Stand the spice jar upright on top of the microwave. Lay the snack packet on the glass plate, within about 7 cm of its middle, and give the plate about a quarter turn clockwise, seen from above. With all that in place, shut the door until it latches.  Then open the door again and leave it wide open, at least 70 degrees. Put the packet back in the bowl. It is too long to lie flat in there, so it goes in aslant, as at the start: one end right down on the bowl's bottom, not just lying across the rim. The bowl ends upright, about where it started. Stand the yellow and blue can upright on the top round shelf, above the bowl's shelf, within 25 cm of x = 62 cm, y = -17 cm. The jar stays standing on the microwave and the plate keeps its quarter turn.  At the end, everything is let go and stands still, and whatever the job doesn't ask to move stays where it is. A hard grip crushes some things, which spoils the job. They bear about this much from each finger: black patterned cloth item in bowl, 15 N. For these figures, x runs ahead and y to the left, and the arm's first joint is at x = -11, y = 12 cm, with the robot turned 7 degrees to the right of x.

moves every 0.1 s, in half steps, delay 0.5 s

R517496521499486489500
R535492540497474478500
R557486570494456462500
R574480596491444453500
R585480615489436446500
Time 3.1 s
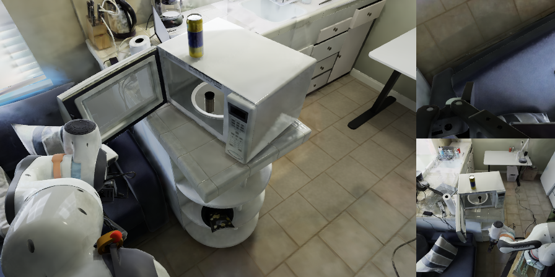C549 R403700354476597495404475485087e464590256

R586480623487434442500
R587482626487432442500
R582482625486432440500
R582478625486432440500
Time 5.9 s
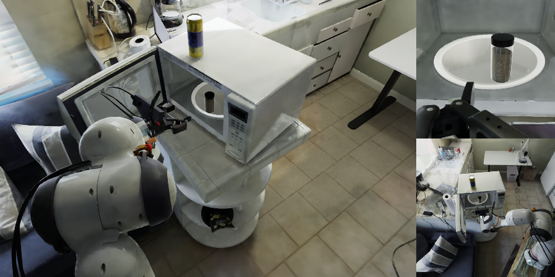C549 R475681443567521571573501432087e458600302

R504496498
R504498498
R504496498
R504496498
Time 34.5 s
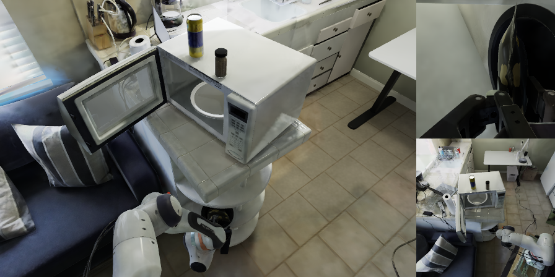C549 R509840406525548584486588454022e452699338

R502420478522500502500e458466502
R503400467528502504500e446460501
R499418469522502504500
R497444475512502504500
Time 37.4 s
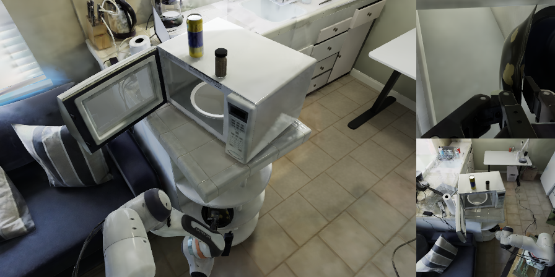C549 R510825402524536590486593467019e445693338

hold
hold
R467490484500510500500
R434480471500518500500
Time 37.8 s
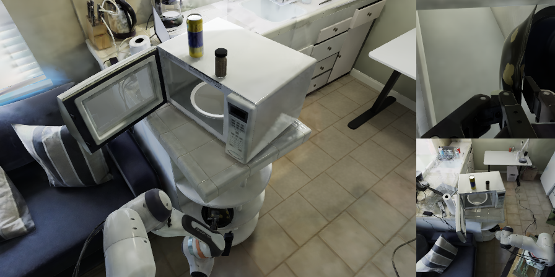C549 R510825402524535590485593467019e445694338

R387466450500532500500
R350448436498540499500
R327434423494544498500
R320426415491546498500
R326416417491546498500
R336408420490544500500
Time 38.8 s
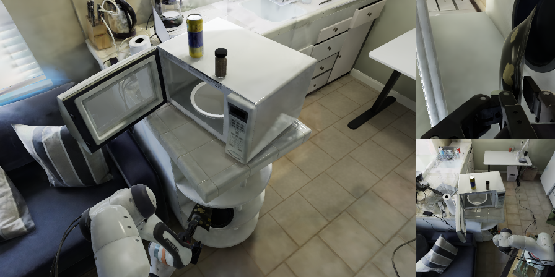C549 R482820392548533581476594476019e433681336

R408320507495502496500
R411316509495500496500
R414314506494500495500
R414314503494498495500
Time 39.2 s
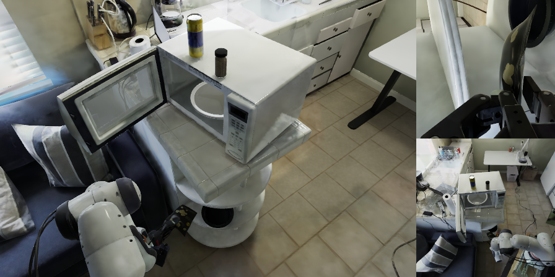C549 R456805386563535569470593480019e425663332

R422310502492500494500
R430308501492502491500
R447304499487504487500
R458302498487506485500
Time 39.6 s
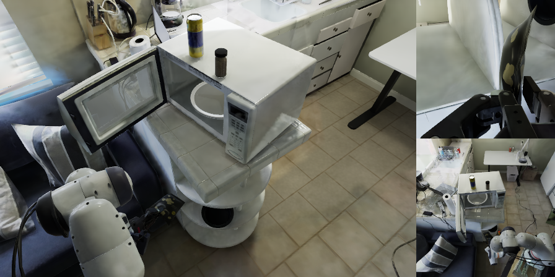C549 R443784391565535568470593481019e425646328

R474302497485506483500
R485302496484506485500
R505306497485506486500
R520308498486504489500
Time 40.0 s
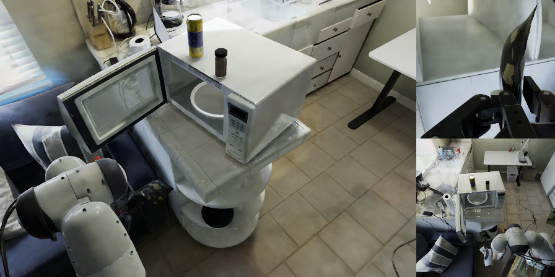C549 R432758396567535565472594480019e428628320

R540314498489502491500
R555320498491500495500
R572328503492498497500
R581336507493498499500
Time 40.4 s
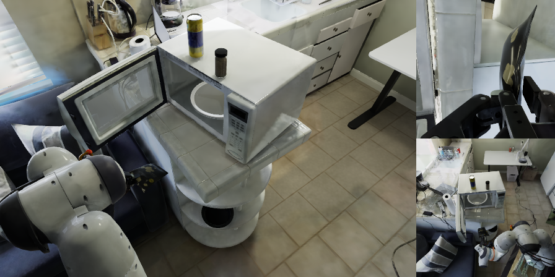C549 R427730401573532560478595476019e433614310

R592362532493496502500
R600386553493494505500
R606428585495492503500
R606458611496492502500
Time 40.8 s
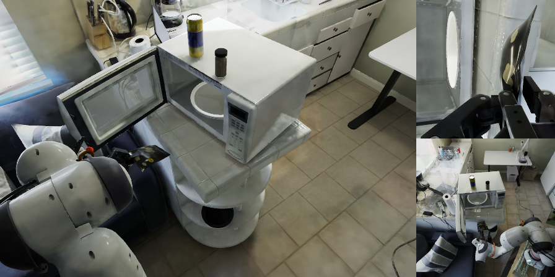C549 R434698406577530557482595474019e443602298

R599490633497490500500
R589512649497490500500
R583524659497490498500
R580532667497492498500
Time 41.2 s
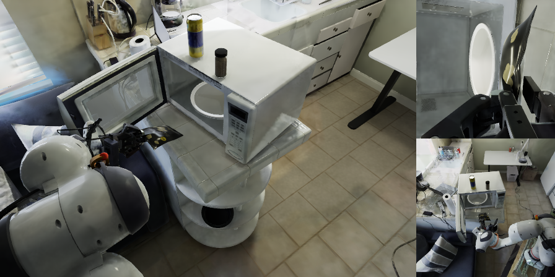C549 R449679412578531555481594473019e451596290

R576532669497492498500
R570530670498492499500
R559526655500490497500
R549522645500490497500
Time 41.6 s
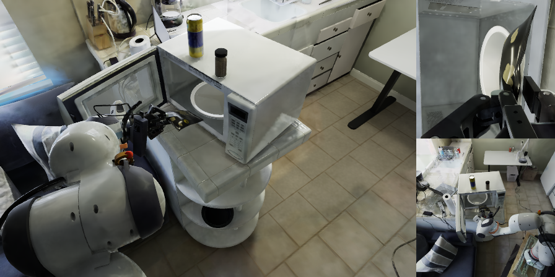C549 R468675429577533555480594473019e456597294

R540522633500490497500
R536520630500490497500
R530524620500490497500
R526528612500490500500
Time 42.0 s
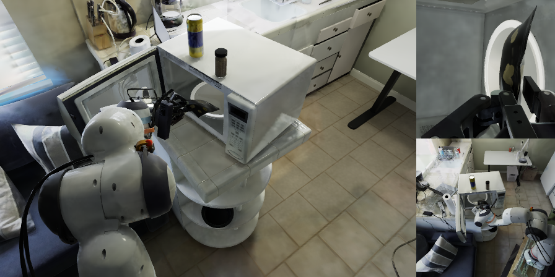C549 R485678449577533554479594472019e458605309

R507540585500490500500
R490550561500492500500
R475552541499492502516
R465550531499492502516
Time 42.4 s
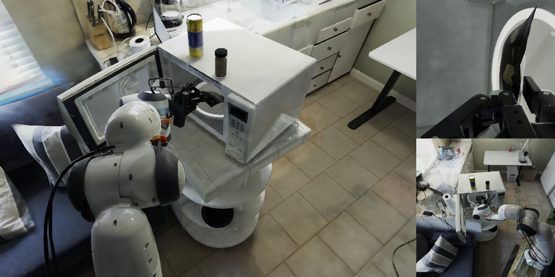C549 R497680465578533554480594472019e460614320

R463546524500492500530
R464546520502492501522
R465534518502492501514
R465522518502492501505
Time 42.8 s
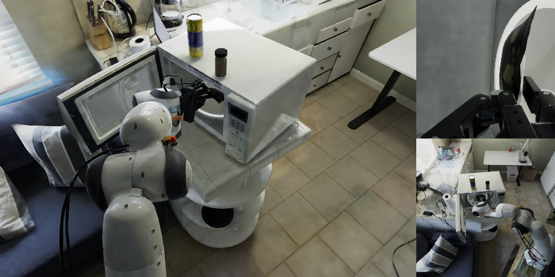C549 R503685474578532554481594472020e463623328

R465510518503492500500
R466504517504492501500
R465504516504492501500
R466504514503492500500
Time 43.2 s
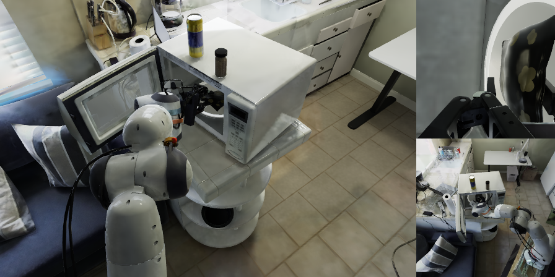C549 R503692475578533554481594470050e462626331

R470504512503492500500
R480502510501494498500
R491500505
hold
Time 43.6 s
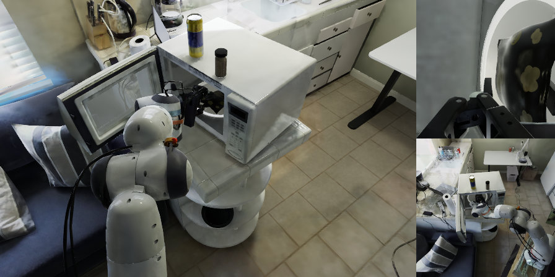C549 R503693476577533554480593470053e462628331

hold
hold
hold
hold
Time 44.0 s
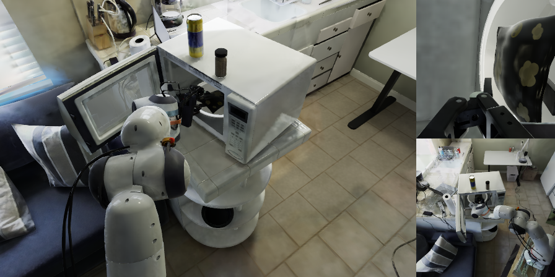C549 R499694477576533557481594470053e461628331

hold
R473500479
R448500459
R421500438
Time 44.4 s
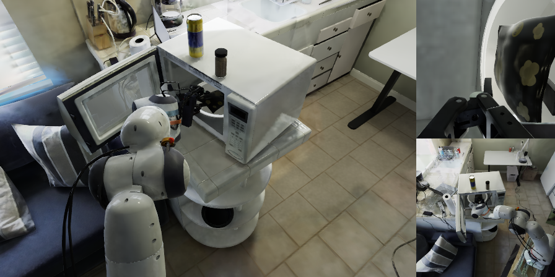C549 R499694478575532557482594471053e461628332

R409498416
R394484392500496503500
R385476377502490504500
R373466357504484508500
R367460342504480508500
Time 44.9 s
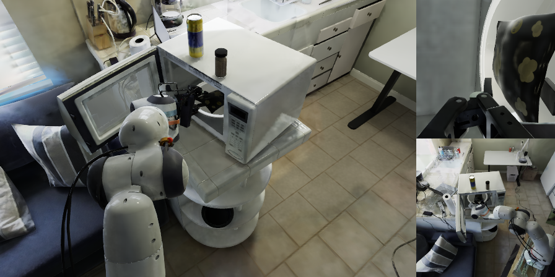C549 R494695477574532559482594471053e459626330

R359458333504478508500
R355458328504478508500
R356462331502480507492
R359464333503482505492
